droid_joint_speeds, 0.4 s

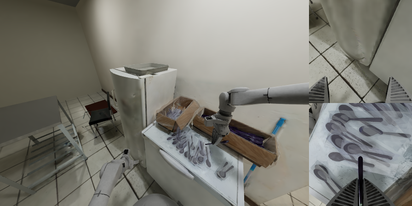R joints 70 -67 -144 -104 23 -35 64, 434 -403 110, -13 -3 -99, 98 -16 -13, 7. L joints 68 -1 0 -103 1 55 0, 445 224 -177, 50 0 -87, 0 -100 0, 119. Base. Camera 58 25 663, 86 -1 -52, 0 -100 1

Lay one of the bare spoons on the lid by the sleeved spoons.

[0.02, 0.33, -0.58, -0.40, -0.17, 0.67, 0.27, 0.97, 0.00, 0.00, 0.00, 0.00, 0.00, 0.00, 0.00, 0.01, 0.000, 0.000, 0.000]
